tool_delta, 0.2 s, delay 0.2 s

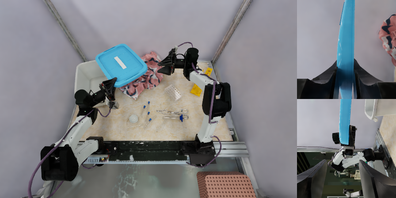R 48 553 519, -100 0 9, 0 100 -1, 52. L -203 559 428, 83 -8 55, 10 99 0, 18. Camera 859, -3 87 48, 100 3 0

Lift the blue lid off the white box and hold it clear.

R499493502500497498499 L510487500505504518482
